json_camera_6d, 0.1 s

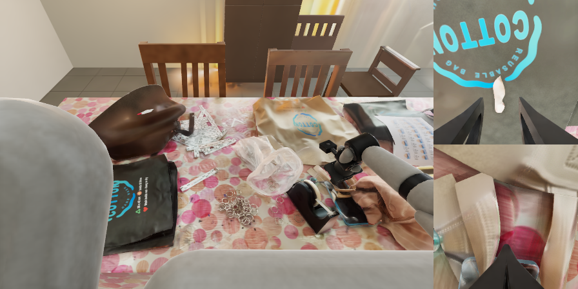R 426 121 782, 10 48 87, 94 -34 8, 0. L -401 158 643, 0 70 72, 3 72 -70, 34. Base. Camera 657, 0 -70 -71
{"right": {"position": [0.426, 0.121, 0.782], "rotation": [-0.337, -0.806, 0.487, 0.936, -0.342, 0.083], "gripper": 0.000}, "left": {"position": [-0.401, 0.158, 0.643], "rotation": [0.999, -0.022, 0.023, 0.032, 0.717, -0.696], "gripper": 0.034}, "base": [0.000, 0.000, 0.000]}

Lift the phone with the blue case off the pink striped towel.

{"right": {"position": [0.427, 0.132, 0.773], "rotation": [-0.340, -0.776, 0.531, 0.934, -0.344, 0.096], "gripper": 0.000}, "left": {"position": [-0.401, 0.159, 0.643], "rotation": [1.000, -0.022, 0.022, 0.031, 0.718, -0.696], "gripper": 0.036}, "base": [0.000, 0.000, 0.000]}
